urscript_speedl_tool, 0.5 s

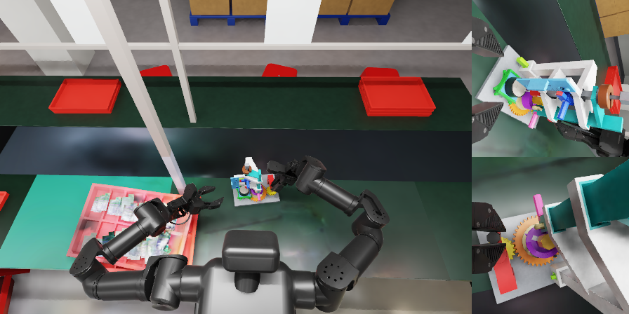R 167 1201 575, -34 94 5, 15 0 99, 16. L -111 1146 513, 66 53 53, 62 0 -78, 62. Camera 1319, -2 85 53, 100 2 0

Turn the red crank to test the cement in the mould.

speedl(in_tool([-0.031, 0.031, -0.011, 0.00, 0.00, 0.00]), a=5) # right
rq_move(255) # right
speedl(in_tool([0.000, 0.000, 0.000, 0.00, 0.00, 0.00]), a=5) # left
rq_move(108) # left
